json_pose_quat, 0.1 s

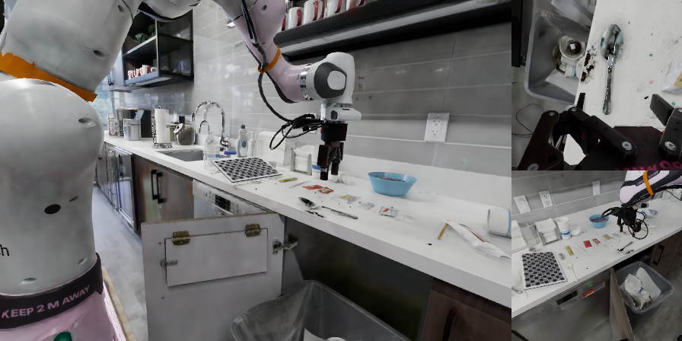R 663 -3 108, 0 0 -100, 97 24 0, 88. Camera 12 -422 280, 63 74 -21, 76 -64 3
{"arm": {"position": [0.663, -0.003, 0.108], "rotation": [0.001, -0.615, -0.788, 0.002], "gripper": 0.088}}

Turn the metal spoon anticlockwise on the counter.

{"done": true}
